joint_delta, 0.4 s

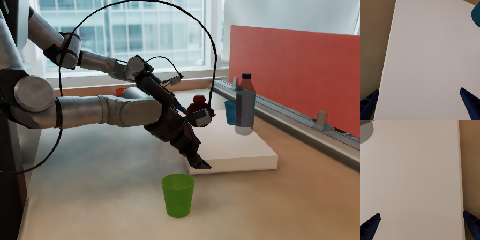R joints -26 -28 14 -78 -36 37 -66, 555 -214 46, 76 23 -61, -4 -92 -39, 103. L joints -47 26 -16 -40 68 31 103, 625 193 46, 71 -34 -61, -10 -92 38, 103. Camera 195 -1119 467, 29 91 -31, 95 -30 -1

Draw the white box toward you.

R552505499418527526530500 L511505498473507524500500
